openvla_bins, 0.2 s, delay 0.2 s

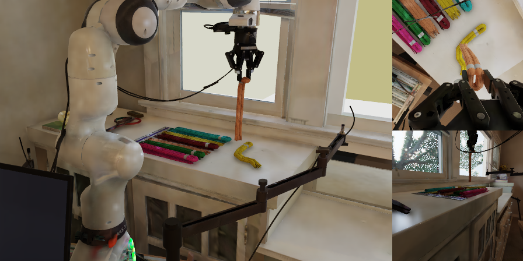R 162 -181 1273, 0 95 31, 93 -11 35, 30. Camera 513, 1 -95 -32

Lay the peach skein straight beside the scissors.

128 128 128 128 128 128 0
